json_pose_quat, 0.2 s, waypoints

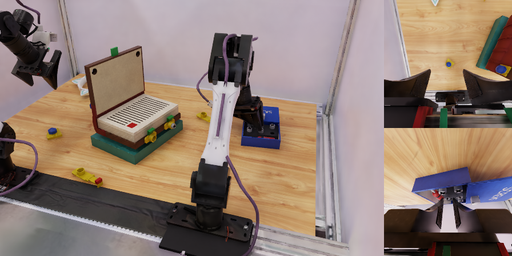R 433 -356 47, -2 -24 -97, 99 -13 2, 25. L 257 327 186, 58 -1 -82, -1 -100 0, 89. Camera -556 -440 623, 81 26 -52, 30 -95 0
{"right": {"position": [0.433, -0.356, 0.047], "rotation": [0.087, 0.747, 0.653, -0.088], "gripper": 0.025}, "left": {"position": [0.257, 0.327, 0.186], "rotation": [0.004, 0.953, -0.003, 0.303], "gripper": 0.089}}

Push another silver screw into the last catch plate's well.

{"right": {"position": [0.430, -0.357, 0.040], "rotation": [0.085, 0.747, 0.654, -0.088]}, "left": {"rotation": [0.004, 0.953, -0.004, 0.303], "gripper": 0.090}}
